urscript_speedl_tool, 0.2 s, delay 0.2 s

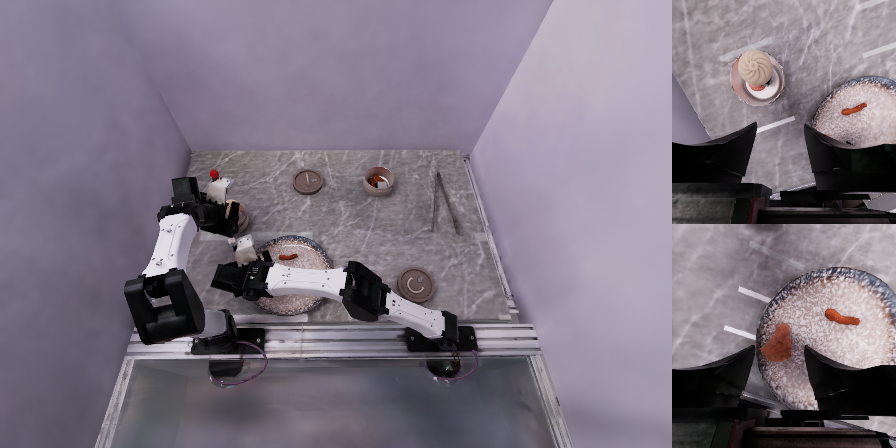R -224 902 352, -23 74 63, 93 -4 37, 78. L -324 822 489, 19 81 56, 95 0 -32, 75. Camera 954, 2 86 52, 100 -2 0

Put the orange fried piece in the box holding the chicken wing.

speedl(in_tool([-0.010, 0.001, 0.008, -0.01, -0.02, -0.01]), a=5) # right
rq_move(51) # right
speedl(in_tool([0.000, -0.001, -0.004, 0.00, 0.00, 0.00]), a=5) # left
rq_move(37) # left
